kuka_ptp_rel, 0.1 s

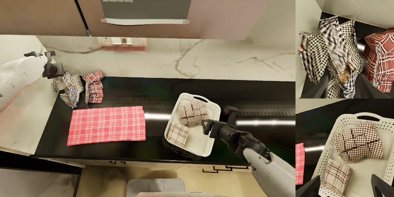R joints 28 -42 11 132 -74 -28 -42, 390 -219 243, 68 17 -71, -7 -95 -30, 71. L joints 56 57 -75 -57 95 44 -13, 713 568 200, 39 6 -92, 19 -98 2, 42. Torso joints -63. Base. Head 0 60. Camera 163 61 869, 50 0 -87, -1 -100 -1

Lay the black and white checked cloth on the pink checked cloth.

R: GRIP(72.5)
L: PTP_REL {A1 -0.24, A2 -0.20, A3 0.20, A4 0.30, A5 1.01, A6 0.00, A7 -1.63}
L: GRIP(67.6)
